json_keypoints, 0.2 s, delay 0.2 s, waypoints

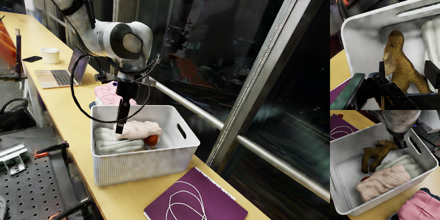R 502 12 176, -27 -26 -93, 41 84 -36, 61. Camera 292 -411 548, 60 63 -49, 78 -58 21
{"arm": {"points": [534.3, 44.1, 287.5, 485.8, -21.6, 190.7, 519.1, 46.3, 161.8]}}

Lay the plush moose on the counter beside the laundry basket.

{"arm": {"points": [511.8, 25.1, 217.4, 463.0, -41.1, 120.9, 496.8, 27.3, 91.5]}}
